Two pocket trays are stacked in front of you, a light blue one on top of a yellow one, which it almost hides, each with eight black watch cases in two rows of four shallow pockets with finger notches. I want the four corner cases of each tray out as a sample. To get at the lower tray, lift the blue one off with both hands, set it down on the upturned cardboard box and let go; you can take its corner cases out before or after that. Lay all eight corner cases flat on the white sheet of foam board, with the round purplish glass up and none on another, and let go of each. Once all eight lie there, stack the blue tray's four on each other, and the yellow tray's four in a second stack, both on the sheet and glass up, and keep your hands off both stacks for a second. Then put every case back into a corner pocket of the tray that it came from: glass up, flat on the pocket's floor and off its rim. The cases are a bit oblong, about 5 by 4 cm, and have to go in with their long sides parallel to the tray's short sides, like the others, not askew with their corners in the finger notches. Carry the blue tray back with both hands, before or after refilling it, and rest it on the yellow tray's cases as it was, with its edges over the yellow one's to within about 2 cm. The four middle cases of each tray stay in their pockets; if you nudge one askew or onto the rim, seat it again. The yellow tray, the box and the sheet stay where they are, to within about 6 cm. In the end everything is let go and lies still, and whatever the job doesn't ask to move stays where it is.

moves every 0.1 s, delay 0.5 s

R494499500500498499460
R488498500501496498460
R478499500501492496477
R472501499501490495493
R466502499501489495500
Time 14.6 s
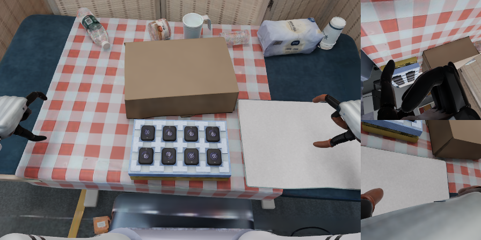C560 R594641331441574533504462592102e625563257 L408648334566568531492466594098e383568258

R465503499501488494500
R463503499501487494500
R464503499502488494500
R464504498502488495500
R463504498501488495500
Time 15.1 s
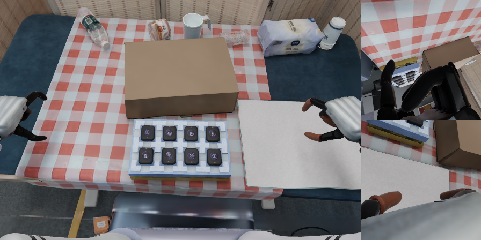C560 R585641331443577528491461592054e624563259 L408648334566568531492466594098e383568258

R464504499501488494500
R464503499501488494500
R464503499501487494500
R464503499501487494500
R464504499502488494500
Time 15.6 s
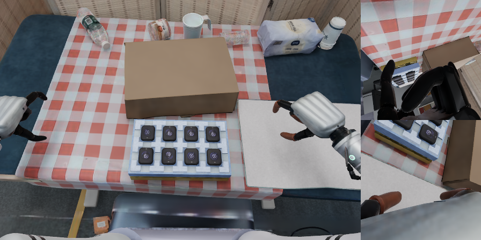C560 R568643331448583518468460586054e622563266 L408648334566568531492466594098e383568258

R464504499502488495500
R464504498501488494500
R464504499501488494500
R463504499501488495500
R465504499502488494500
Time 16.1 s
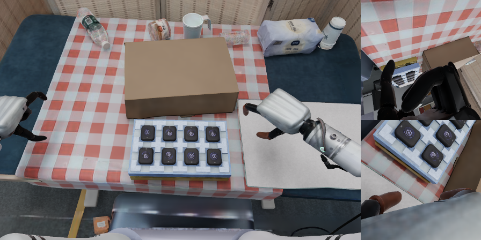C560 R550645332455589510445464575054e618563276 L408648334566568531492466594098e383568258

R466504499502488493500
R465504499501488494500
R464504498501488494500
R465505500502488493500
R465505500502488494500
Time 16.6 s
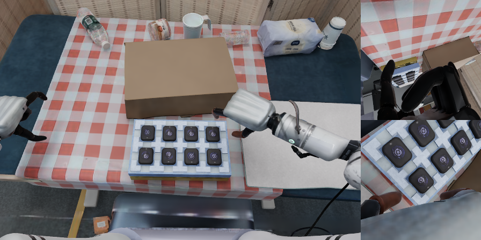C560 R532647332464593504427469561054e612563286 L408648334566568531492466594098e383568258

R465505500502488494500
R465505499502488493500
R465505499502488493500
R466505499502488494500
R466505500502488494500
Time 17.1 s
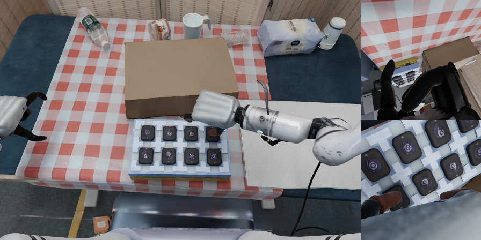C560 R515650332475597500412478543054e601562297 L408648334566568531492466594098e383568258

R467505500502488493500
R471505500503489494500
R480505501503492495500
R485505500502494496500
R486504500502494497500
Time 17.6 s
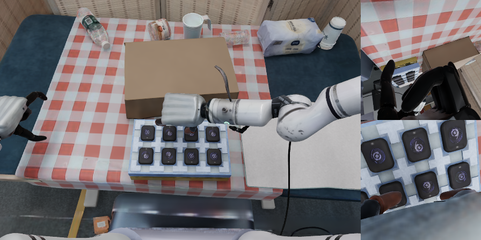C560 R497653332486599497404487523054e585560306 L408648334566568531492466594098e383568258

R487504500501494497500
R489503501501496497500
R491502501502496498500
R496502499
R497502500
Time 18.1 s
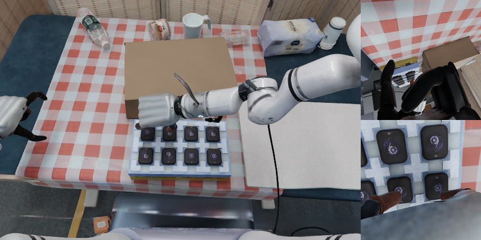C560 R485654333495600498401495509054e570557310 L408648334566568531492466594098e383568258

R495503500501498499500
R493503500501497498500
R493503500501497498500
R495502500
hold
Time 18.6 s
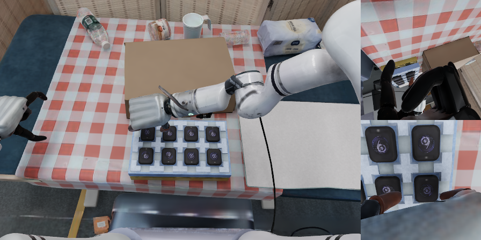C560 R481656333498600499400498503054e562556311 L408648334566568531492466594098e383568258

hold
hold
hold
R500503500
R500506500
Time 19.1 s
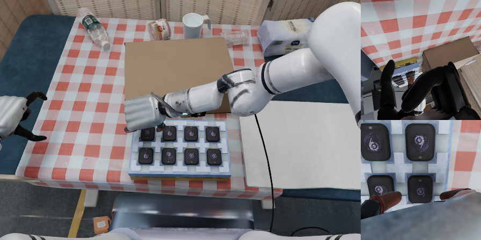C560 R478657333500600500400500500054e558557311 L408648334566568531492466594098e383568258

R501507499
R501507500
R501507501
R500506500
R501506500
R501505500
R501504501
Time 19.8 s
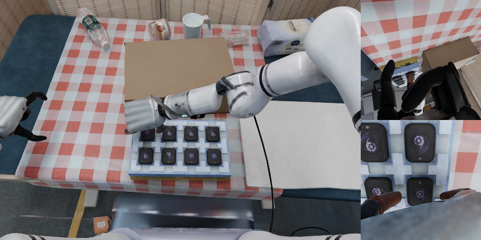C560 R478659333500600500400500499054e558558311 L408648334566568531492466594098e383568258

R500502500
R500502500
R500502500
R501502501
R501502501
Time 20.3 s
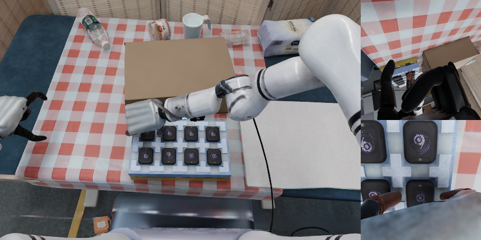C560 R478661333500600500400500500054e557561311 L408648334566568531492466594098e383568258

R501503500
R500502499
R501502500
R501502500
R501503500
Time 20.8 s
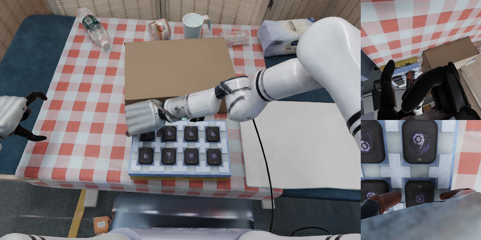C560 R478662333500600500400500499054e557562310 L408648334566568531492466594098e383568258

R500500500
hold
hold
hold
hold
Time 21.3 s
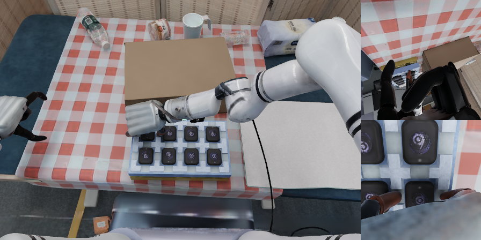C560 R478663333500600500400500499054e557562310 L408648334566568531492466594098e383568258

R501500500500500500469
R501500501500500500469
R501499501500500500485
R500499501500500500485
R500499501500500500485
hold
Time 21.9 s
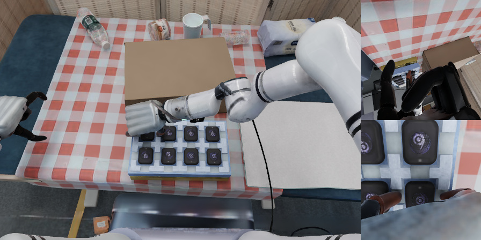C560 R478663333500600500400500500047e557562310 L408648334566568531492466594098e383568258

hold
hold
R501494501
R502488501
R510483502500502500490
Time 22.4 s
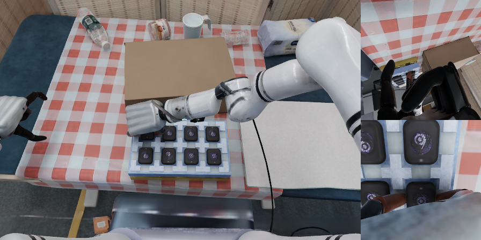C560 R478663333500600500400500500039e557562310 L408648334566568531492466594098e383568258

R517480504500504501490
R526484507499506500490
R530488508499506500490
R532493509499507500490
R532495508499507500490
R533497508499507500490
R533499508500507500490
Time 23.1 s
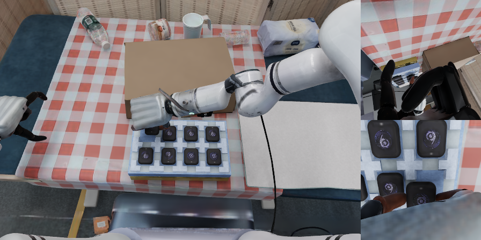C560 R484656334500600501400500503039e563556311 L408648334566568531492466594098e383568258

R534501508500507500490
R533501508499507501490
R533502509499507500490
R534504508499507500490
R533504508500506500490
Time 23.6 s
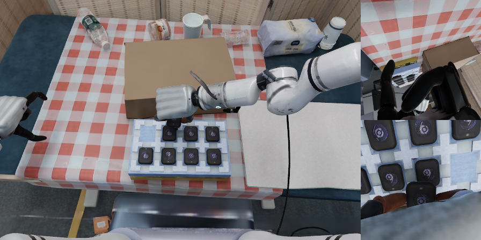C560 R500652339500600501401500514039e575551309 L408648334566568531492466594098e383568258

R534504508500506500490
R534505509500507500490
R534506510500507500490
R533506509500507500490
R533506510500507500490
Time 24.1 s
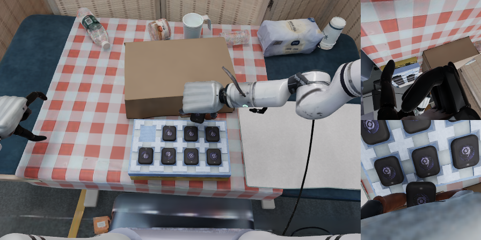C560 R517653343500600500403500526039e586550305 L408648334566568531492466594098e383568258

R534507509500506500490
R534507509500506500490
R534508509500507500490
R533508510500507500490
R532509509500506500490
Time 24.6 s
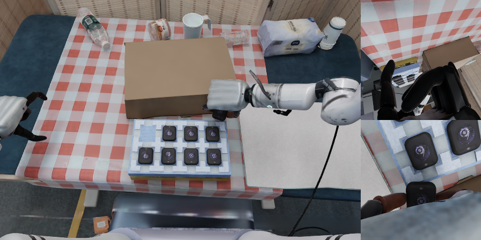C560 R534656347500600500407500537039e593551302 L408648334566568531492466594098e383568258

R532509508500506500490
R532510507500506500490
R532511508500506499490
R531512508499506500490
R531512508500506500490
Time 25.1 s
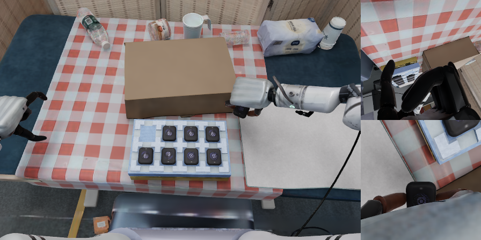C560 R551659352499600500412499547039e599555299 L408648334566568531492466594098e383568258

R532513508500506499490
R531513507500506500490
R530513507500505500490
R526514505500505500490
R518510504500503500490
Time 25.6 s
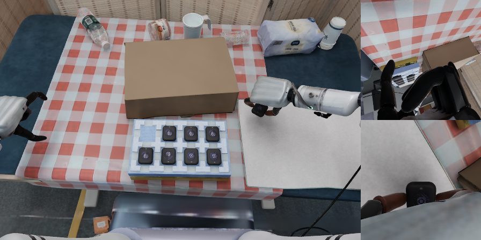C560 R567664356500600500418500557039e602560296 L408648334566568531492466594098e383568258

R513510503500503500490
R512510503
R510510501500502500490
R509507501500502500490
R507506501
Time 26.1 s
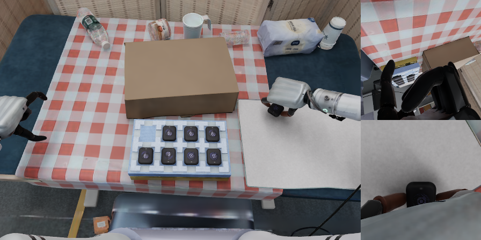C560 R582670359500600500424500565039e603569294 L408648334566568531492466594098e383568258

R504504500
R502505499
R502506499
R503508499499501500490
R503508500
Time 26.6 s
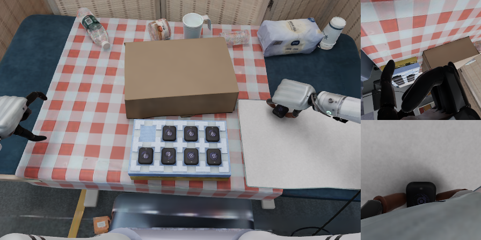C560 R587674361500600500426500567039e603575293 L408648334566568531492466594098e383568258

R502506500
R501503499
R500501498
R500501498
hold
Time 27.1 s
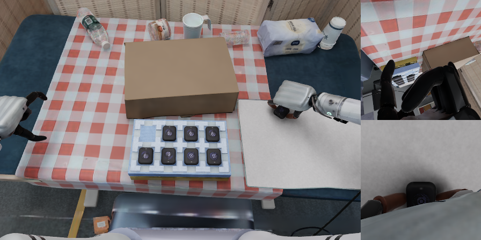C560 R589676361500600500427500568039e602579292 L408648334566568531492466594098e383568258

hold
hold
hold
hold
hold
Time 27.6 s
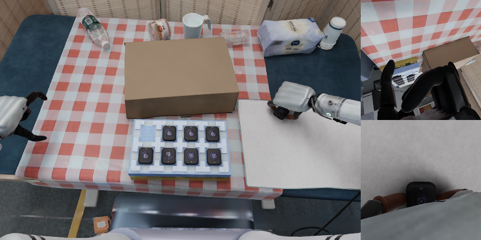C560 R589677361500600500427500568039e601581291 L408648334566568531492466594098e383568258

R500500500500501500520
R500500500501501500520
R500499501500500500509
R500498500
R499493500
R497487499
R490480497501498500500
R483477494500497501500
